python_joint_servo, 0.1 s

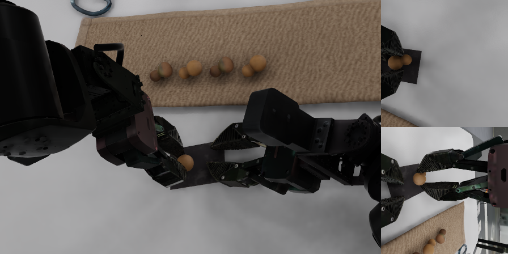R joints -19 -23 46 -81 -10 3 43, 396 89 10, 13 90 -41, 99 -14 0, 20. L joints -65 37 -80 -109 -132 -85 18, 379 132 27, 0 -8 -100, 95 32 -2, 21. Camera 149 -211 710, 35 41 -84, 14 -91 -39
right.servo_j([-0.338, -0.403, 0.806, -1.406, -0.181, 0.051, 0.744])
right.gripper.move(0.020)
left.servo_j([-1.133, 0.648, -1.393, -1.900, -2.310, -1.484, 0.312])
left.gripper.move(0.021)

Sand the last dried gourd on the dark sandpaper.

right.servo_j([-0.335, -0.404, 0.811, -1.400, -0.177, 0.059, 0.743])
right.gripper.move(0.019)
left.servo_j([-1.194, 0.543, -1.447, -1.780, -2.164, -1.552, 0.172])
left.gripper.move(0.000)
